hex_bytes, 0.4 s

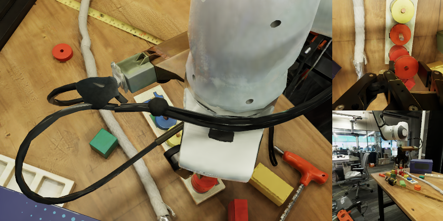R 71 475 168, 1 100 -3, 86 1 51, 35. Camera 560, 2 88 47, 100 -2 0

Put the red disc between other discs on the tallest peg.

7BB7EE83880080580BC7E
